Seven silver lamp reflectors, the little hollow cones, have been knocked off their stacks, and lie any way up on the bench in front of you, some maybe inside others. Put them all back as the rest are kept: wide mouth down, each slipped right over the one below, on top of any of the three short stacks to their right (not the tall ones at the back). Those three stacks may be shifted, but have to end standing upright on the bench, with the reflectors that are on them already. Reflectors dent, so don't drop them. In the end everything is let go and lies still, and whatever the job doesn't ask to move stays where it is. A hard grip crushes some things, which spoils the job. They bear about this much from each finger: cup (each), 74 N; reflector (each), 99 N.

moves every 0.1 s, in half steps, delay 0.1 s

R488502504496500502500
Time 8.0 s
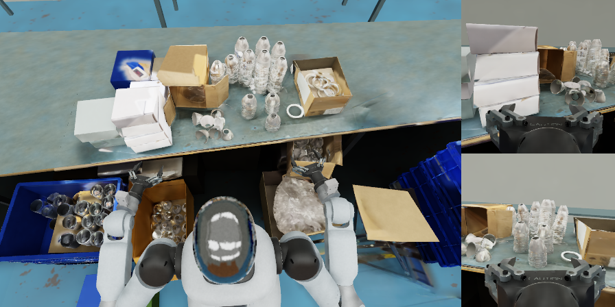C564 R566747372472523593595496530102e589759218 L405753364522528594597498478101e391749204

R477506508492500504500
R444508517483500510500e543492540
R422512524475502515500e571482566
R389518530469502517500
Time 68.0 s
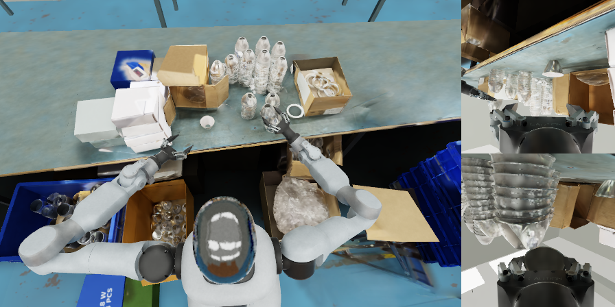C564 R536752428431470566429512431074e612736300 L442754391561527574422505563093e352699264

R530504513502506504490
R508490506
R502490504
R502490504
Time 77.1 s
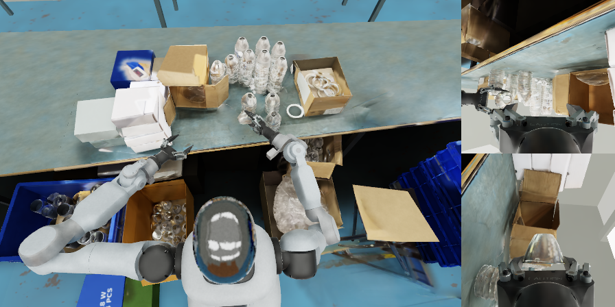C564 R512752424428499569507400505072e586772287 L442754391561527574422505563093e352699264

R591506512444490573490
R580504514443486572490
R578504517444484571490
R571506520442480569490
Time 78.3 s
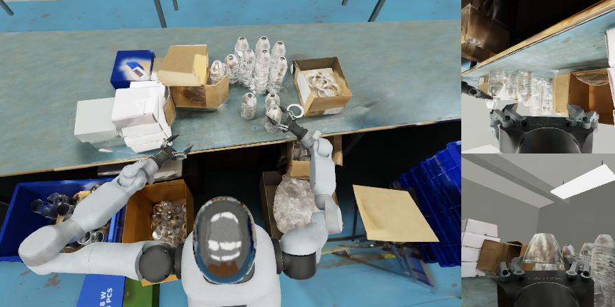C564 R539752428422473557561488578072e587766298 L442754391561527574422505563093e352699264

hold
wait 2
R503512502
R505522503
R507534505
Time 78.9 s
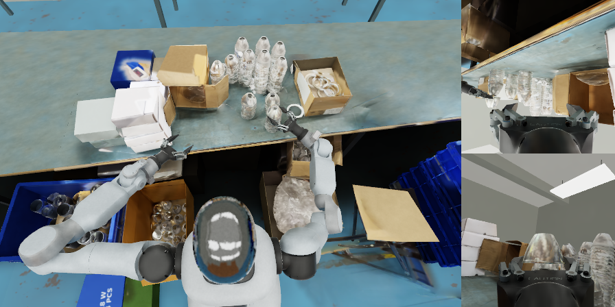C564 R540754429422474557561488578072e587766298 L442754391561527574422505563093e352699264

R504540505
R503540507
R503534507
R501520506
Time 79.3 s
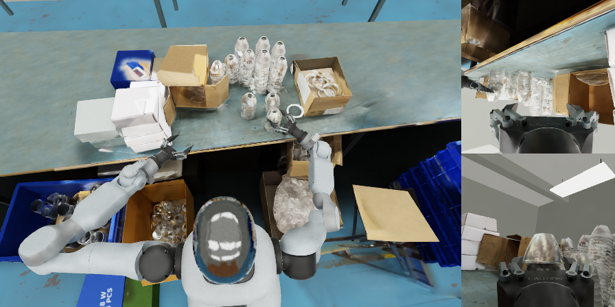C564 R541761430422474557561488578072e585767300 L442754391561527574422505563093e352699264

R501512503
R497504501500500500522
R497502501500500500522
R497502501500498500518
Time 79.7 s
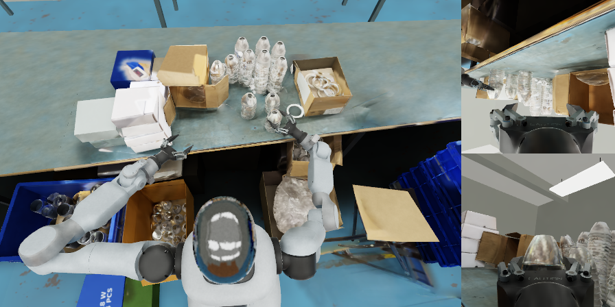C564 R542763430422474557562489578088e584766301 L442754391561527574422505563093e352699264

R497500501500498500506
hold
hold
hold
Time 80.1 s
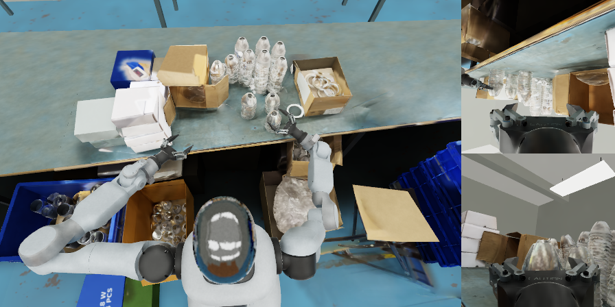C564 R541763430422474557561489578093e585766301 L442754391561527574422505563093e352699264

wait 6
R508488491
R517474483
R533454469
R541440462
R539438461
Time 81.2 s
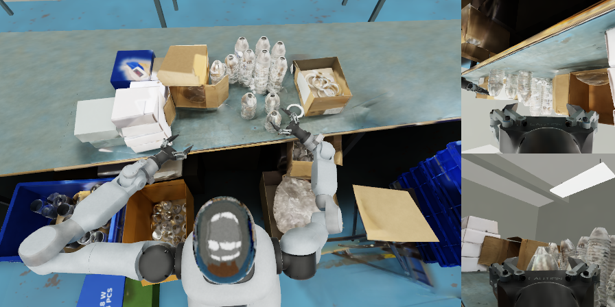C564 R546755425422474557561489579093e589766296 L442754391561527574422505563093e352699264

R533442462
R527456468
R523464474
R516478484
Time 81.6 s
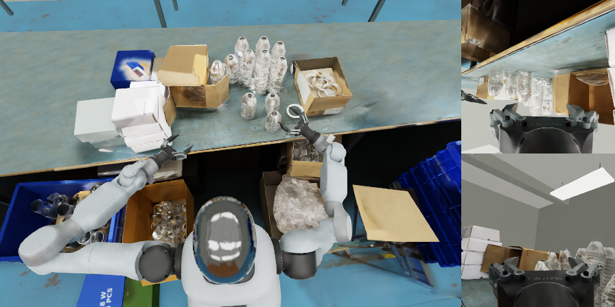C564 R552745419422474557561489579093e595764290 L442754391561527574422505563093e352699264

R511486491
R506494495
R502498497
hold
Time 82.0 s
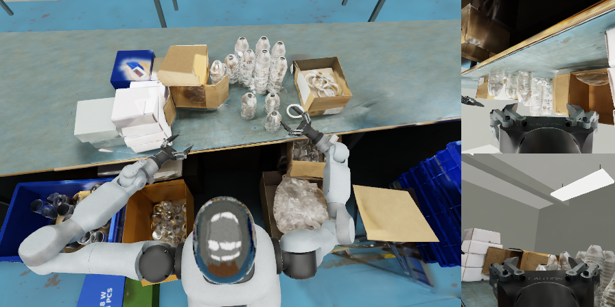C564 R553743418422473556561488579093e596764288 L442754391561527574422505563093e352699264

hold
hold
hold
hold
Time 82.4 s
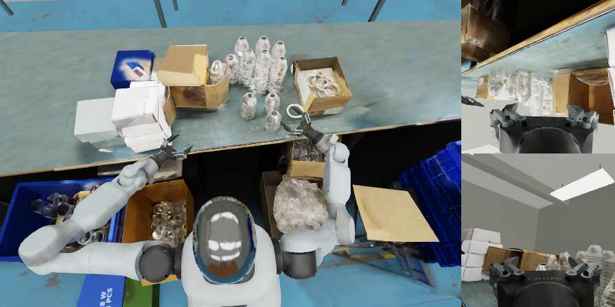C564 R553743418422474557561489579093e596764288 L442754391561527574422505563093e352699264

hold
hold
hold
hold
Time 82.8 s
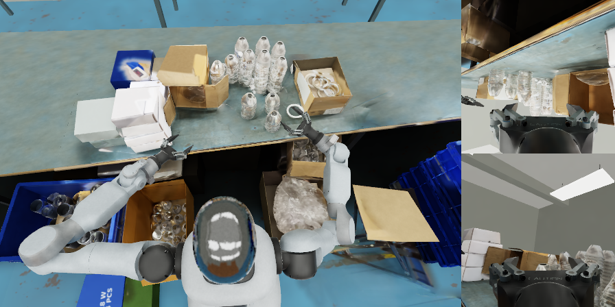C564 R553743418422474557561489579093e596764288 L442754391561527574422505563093e352699264

hold
hold
hold
hold
